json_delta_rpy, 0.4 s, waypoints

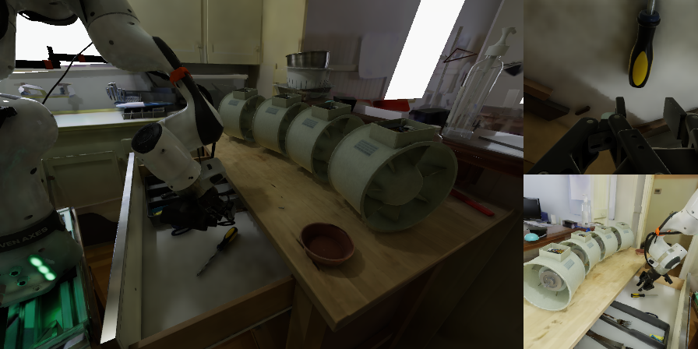R 413 -136 -101, 50 5 -86, -40 90 -18, 42. Camera 141 -597 321, 60 66 -45, 75 -66 3

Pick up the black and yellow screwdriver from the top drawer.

{"arm": {"position": {"x": -8.0, "y": -2.6, "z": -0.7}, "rotation": {"roll": -0.3, "pitch": 0.8, "yaw": -0.5}, "grip": 0.47}}
